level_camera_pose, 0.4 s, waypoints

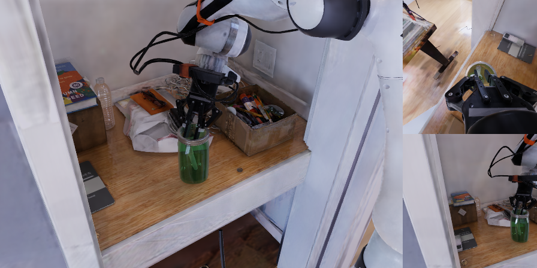R -25 594 781, -26 80 -54, -90 0 43, 27. Camera 756, 0 60 80, 100 0 0
R494649445474580446410500543027

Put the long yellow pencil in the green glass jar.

R495644445475581447410500543026
